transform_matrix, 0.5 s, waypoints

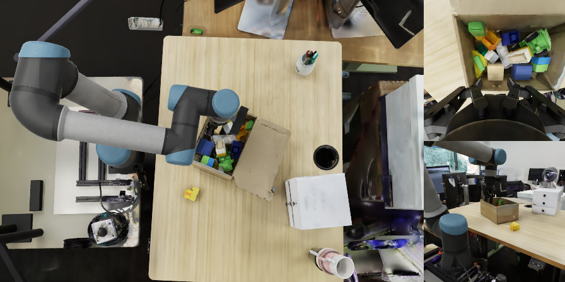R 350 84 112, -11 5 -99, -42 -91 0, 61. Camera 337 -203 1436, 0 16 -99, 100 -3 0
matrix: 0.902 -0.417 -0.111 0.350 -0.414 -0.909 0.052 0.084 -0.122 -0.001 -0.992 0.112; gripper: 0.061

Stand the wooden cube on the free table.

matrix: 0.901 -0.419 -0.113 0.349 -0.415 -0.908 0.052 0.083 -0.124 0.000 -0.992 0.058; gripper: 0.062
